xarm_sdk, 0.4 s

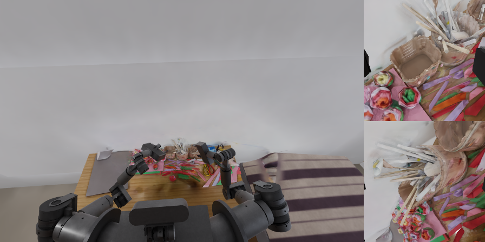R 508 -215 219, 60 38 -70, -58 -39 -71, 92. L 528 56 245, 56 -48 -67, -65 -76 0, 79. Camera -100 -58 1285, 66 -4 -75, -7 -100 0
right.set_servo_cartesian([508.0, -215.2, 219.3, -134.5, -1.0, -57.0])
right.set_gripper_position(817)
left.set_servo_cartesian([527.7, 56.0, 245.2, -180.0, -47.8, -40.9])
left.set_gripper_position(702)

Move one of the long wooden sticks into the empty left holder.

right.set_servo_cartesian([508.3, -207.8, 220.4, -133.8, -0.1, -57.6])
right.set_gripper_position(801)
left.set_servo_cartesian([528.7, 42.9, 246.6, -180.3, -48.6, -40.6])
left.set_gripper_position(673)
